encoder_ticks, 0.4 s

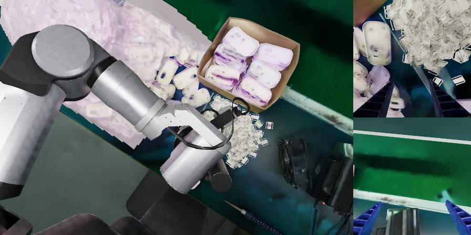R joints 1 -48 -13 -127 -50 60 -85, 442 -322 244, 80 20 -57, 26 -97 2, 103. L joints -71 37 -86 -112 60 88 18, 251 105 58, 7 18 -98, -42 -89 -19, 58. Camera 318 46 754, -10 17 -98, 57 -80 -19
2057,1498,1899,598,1481,2735,1083,103,1238,2469,1066,773,2731,3047,2250,58

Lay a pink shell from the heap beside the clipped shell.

2057,1498,1899,598,1481,2735,1083,103,1220,2486,1048,825,2719,3030,2333,59
